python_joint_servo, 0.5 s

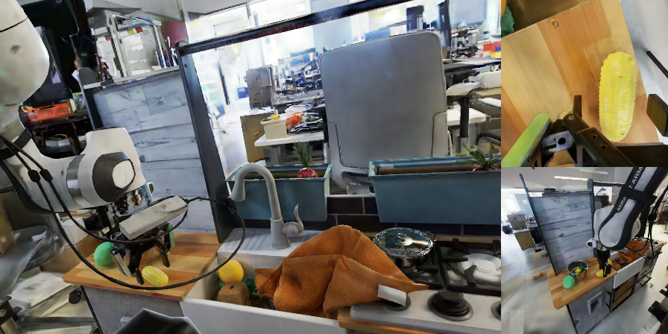R joints 9 58 3 -98 -8 157 -52, 610 144 25, 0 0 -100, -94 33 0, 66. Camera 178 -372 424, 85 42 -30, 38 -90 -19
arm.servo_j([0.160, 1.019, 0.060, -1.709, -0.145, 2.742, -0.914])
arm.gripper.move(0.066)

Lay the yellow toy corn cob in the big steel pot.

arm.servo_j([0.167, 1.040, 0.051, -1.702, -0.145, 2.758, -0.901])
